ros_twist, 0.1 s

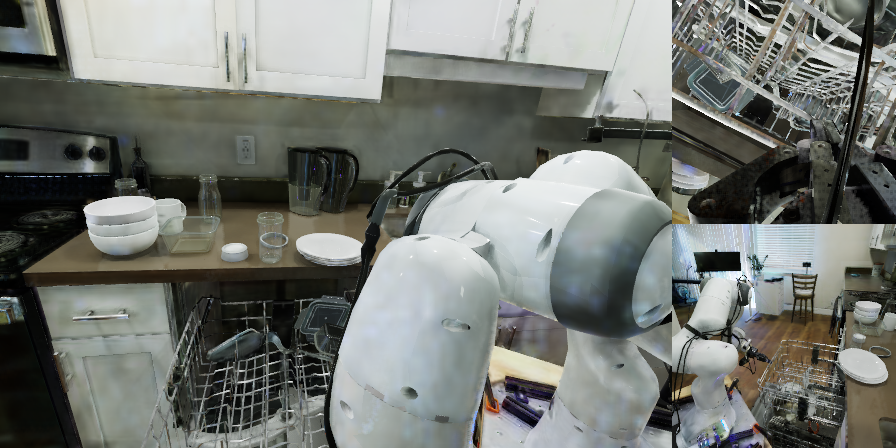R 416 257 -197, 54 -76 -37, 60 65 -46, 0. Camera 224 544 419, 40 -85 -34, -89 -44 6

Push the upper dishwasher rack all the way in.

twist: {linear: {x: 0.026, y: -0.036, z: 0.000}, angular: {x: 0.00, y: 0.00, z: 0.00}}
gripper: {position: 0.000}
